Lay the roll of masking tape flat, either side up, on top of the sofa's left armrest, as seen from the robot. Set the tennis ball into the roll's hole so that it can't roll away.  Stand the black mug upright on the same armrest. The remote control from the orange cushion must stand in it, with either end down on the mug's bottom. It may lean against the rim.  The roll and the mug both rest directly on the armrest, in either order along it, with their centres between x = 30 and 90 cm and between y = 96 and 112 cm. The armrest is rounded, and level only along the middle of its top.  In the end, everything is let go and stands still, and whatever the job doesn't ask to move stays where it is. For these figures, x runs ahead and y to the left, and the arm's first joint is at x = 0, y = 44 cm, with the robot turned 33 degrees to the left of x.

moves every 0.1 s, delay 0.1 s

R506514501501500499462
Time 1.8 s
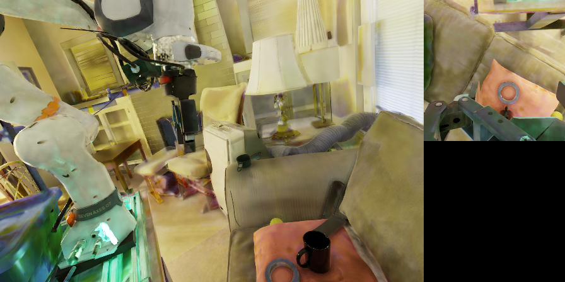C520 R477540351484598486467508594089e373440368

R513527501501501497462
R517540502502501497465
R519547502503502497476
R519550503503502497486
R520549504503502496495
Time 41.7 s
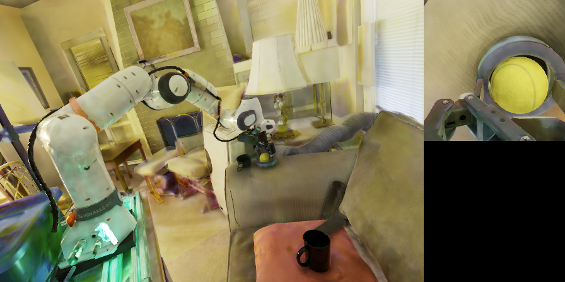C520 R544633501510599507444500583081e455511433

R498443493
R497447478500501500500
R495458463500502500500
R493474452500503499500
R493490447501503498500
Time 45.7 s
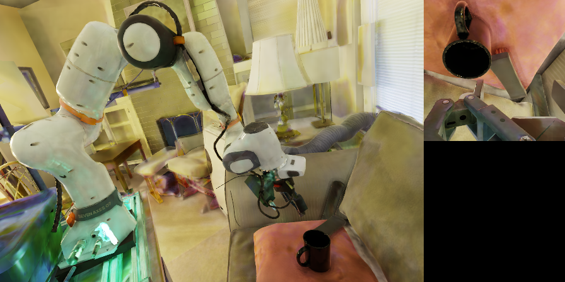C520 R544631395526596509476497597080e469479380

R518515484500500495500
R517514486500500496500
R517512487500500496500
R516511487500500496500
R516511487500500496500
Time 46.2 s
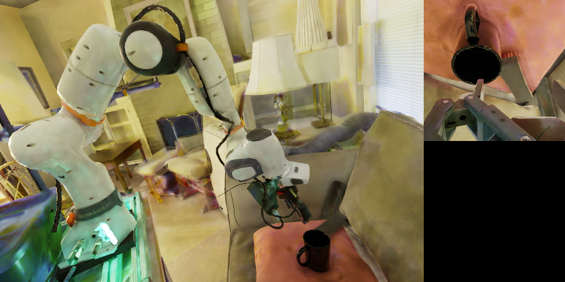C520 R545635391526596510476497597080e470482377

R516511487500500496500
R515509489500500496500
R515508491500500496500
R514506493500500496500
R514505494500500496500
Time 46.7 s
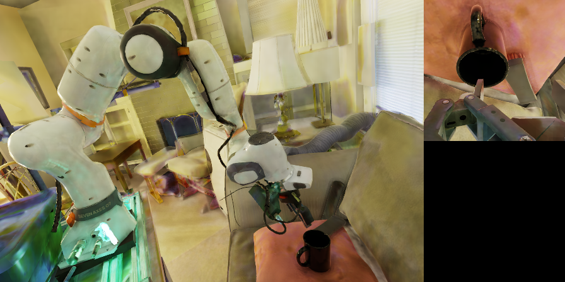C520 R545637389526596510476496597080e471484375

R513504494499499496500
R513504494499499496500
R511505494500500496500
R508504496
R504503498
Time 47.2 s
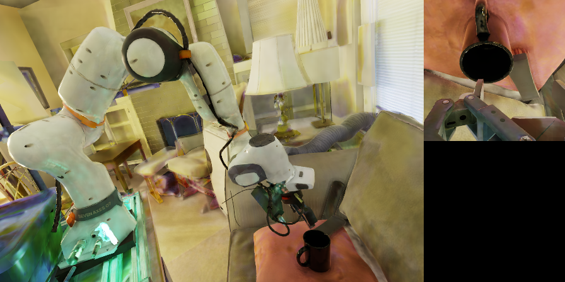C520 R548638387529595510476497597080e472486374

R502501499
hold
R499498502
R498498502
R498498500
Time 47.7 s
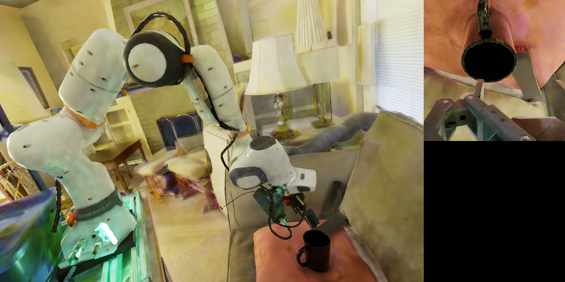C520 R549638387530595510476497597080e472487373

R498499499
R498499499
R498499499
R498499499
R498499499
R498499499
R498499499
R498499499
R498498499
R499498499
R499498499
R499498500
R499498500
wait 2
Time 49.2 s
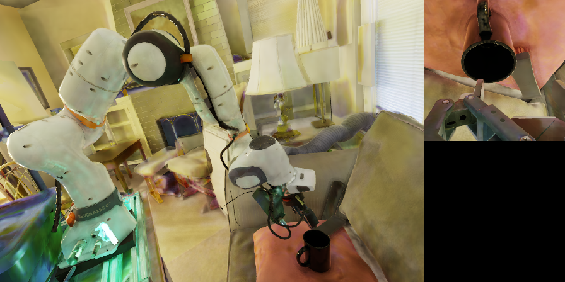C520 R549638387530595510476497597080e472487373

hold
hold
hold
R502516501498500500462
R503528502497500500462
R505537503497500500466
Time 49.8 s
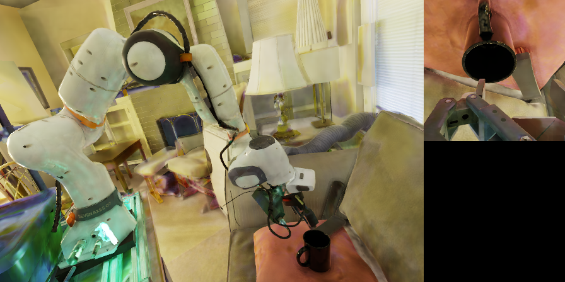C520 R548639387530595509475498597072e472487373

R507534504498501499476
R510534504499502498486
R511531502
R511529502
R511527501
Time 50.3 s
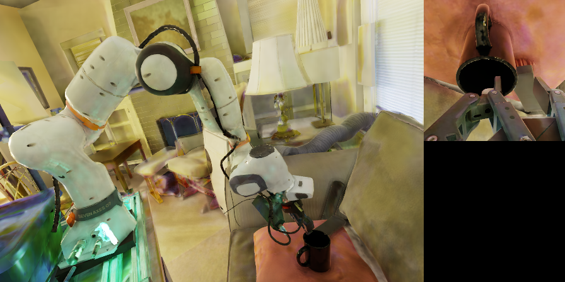C520 R548647388529595507474501597042e475494377

R511524502499502499500
R510522502
R509521503
R508520503
R508520502
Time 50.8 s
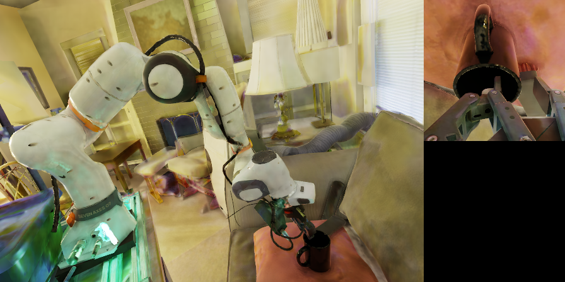C520 R549652388529595506474502597042e476499378

R508518501
R507515501
R507513502
R506511502
R506510502
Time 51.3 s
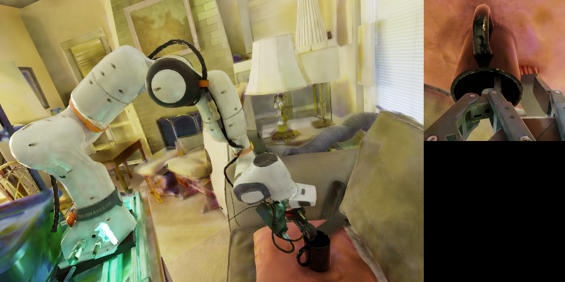C520 R549654388529595506474502597042e477501378

R505510502
R504509501
R503507500
R502504500
hold
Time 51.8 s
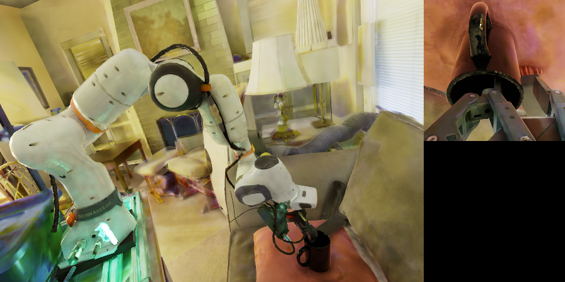C520 R550657388530595506475502597042e477504379

hold
R500498500
R499498500
R498498500
R498498500
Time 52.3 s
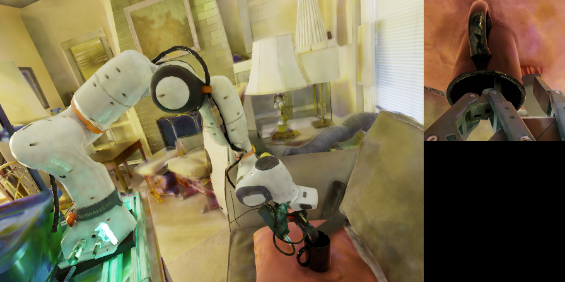C520 R551657388530595506476502597042e477505379

R498498500
R498498500
R498498500
R498498500
R498498500
R498498500
R498498500
R498498500
R499498500
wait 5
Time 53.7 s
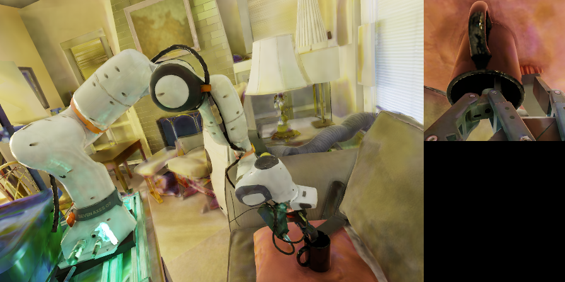C520 R551657388530595506476502597042e477504379

hold
R500501500500499500460
R500501500500500500460
R500501500500500500461
R500501500500500500472
R500501500500500500482
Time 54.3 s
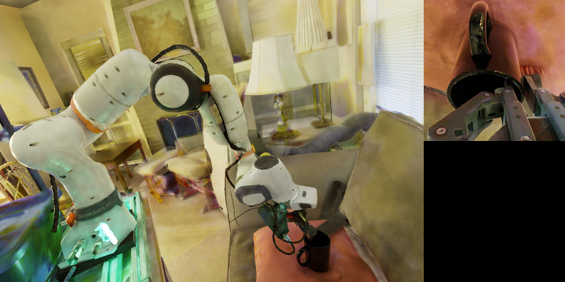C520 R550657388530595506476502597019e477504379

R500501500500500500491
R501501499500500500493
R501501499500500500493
R501501499500500500493
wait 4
R498478500
R496456500
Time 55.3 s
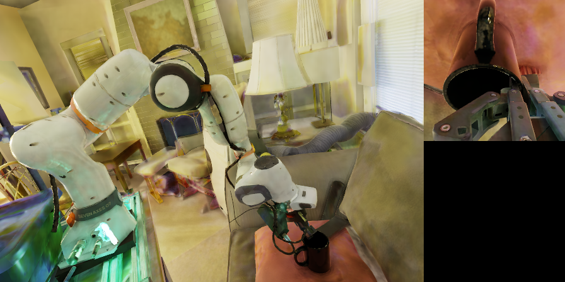C520 R550657388530595506475502597008e477502379

R494434503500498500493
R491417505501497500493
R489412516501493501493
R486414527501489502493
R487430538501488502493
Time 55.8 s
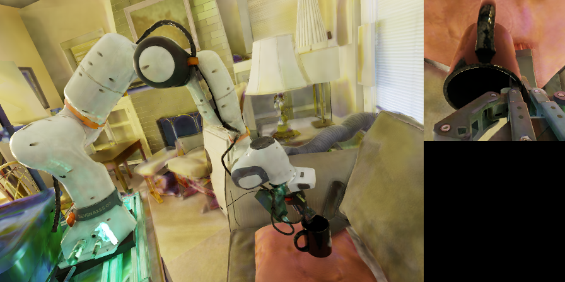C520 R552638390532594506472503596008e473488380

R489446544501488502493
R491460547500489502493
R495472548500489502493
R499479548500489501493
R503482547500490501493
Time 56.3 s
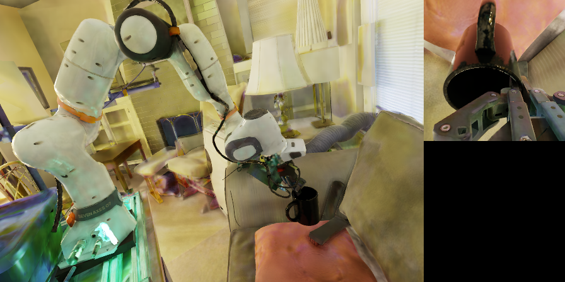C520 R550622406529595512460501592008e466474385

R505486532500492500493
R508486533499492500493
R510485535499492500493
R512484542499491500493
R511485534500493500493
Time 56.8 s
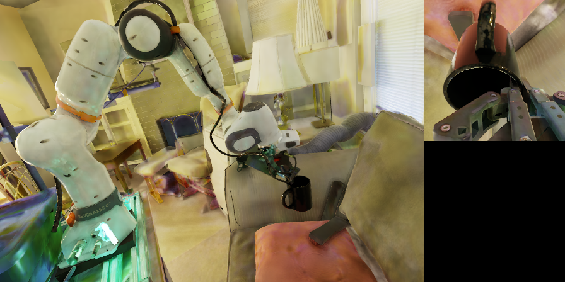C520 R550619420528595515451501587008e464474391

R511486537500493500493
R511487538500493500493
R512487543500492500493
R511489534500494500493
R512490536499493500493
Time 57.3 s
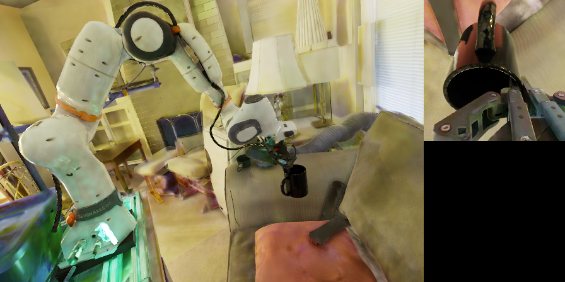C520 R552615434526595518443500582008e463474397

R512492538499493500493
R514492544499492499493
R513494535500495499493
R513494537500495499493
R514494539500494500493
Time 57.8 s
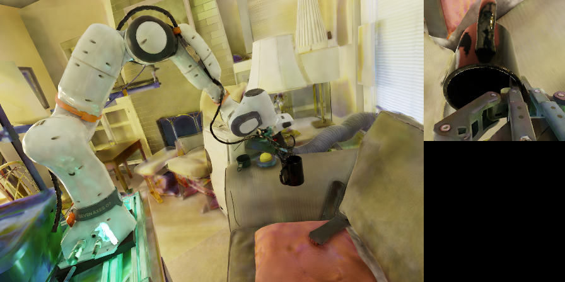C520 R553612447525595521436500577008e462475401

R515493545499493500493
R514494536499495500493
R514494538499494500493e504514510
R514494540499494500493e505516510
R515493545500493499493
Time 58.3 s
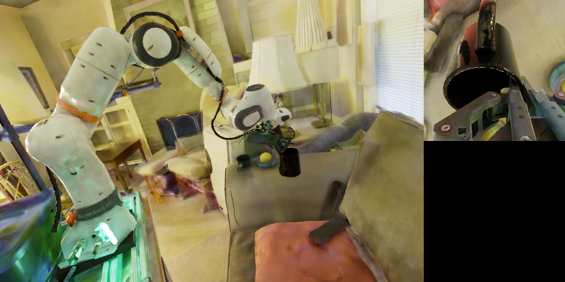C520 R555610460523595523429500571008e462477406

R514494536500495499493
R514496539500495500493
R514498542500494500493
R515497548500493500493
R514498538500495499493
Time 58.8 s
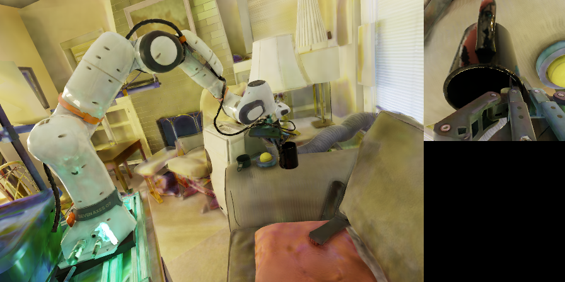C520 R557608475520595525423500564008e462482410

R514502540500496499493
R515505542500497499493
R516507544500497500493
R515506537
R515508533
